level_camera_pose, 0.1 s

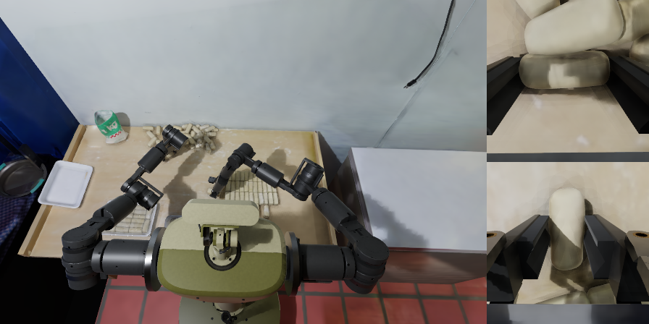R -118 1194 595, -31 95 9, 28 1 96, 29. L -382 1207 817, -23 94 26, 74 0 67, 64. Camera 1218, 2 84 54, 100 -2 0
R470799399469595509528501596029 L405802454477594526574500567064

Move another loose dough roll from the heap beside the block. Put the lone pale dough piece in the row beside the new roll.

R470799399469595509528500596029 L404802454477594526574499567063
